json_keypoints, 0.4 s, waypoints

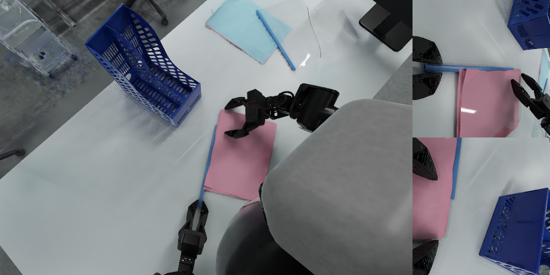R 367 -55 5, 31 70 -64, 90 -44 -5, 92. L 123 152 15, 65 -49 -58, -60 -80 0, 12. Camera 158 112 860, 20 -9 -98, -41 -91 0
{"right": {"points": [330.1, -139.5, 81.9, 316.8, -30.7, 7.3, 417.7, -80.1, 2.2]}, "left": {"points": [44.9, 210.3, 84.5, 113.9, 139.3, 14.9, 132.8, 164.8, 14.9]}}

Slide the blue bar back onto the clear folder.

{"right": {"points": [330.1, -139.5, 81.9, 316.9, -30.8, 7.3, 417.7, -80.2, 2.0]}, "left": {"points": [53.9, 205.0, 85.9, 127.1, 138.6, 17.1, 139.0, 154.7, 17.1]}}
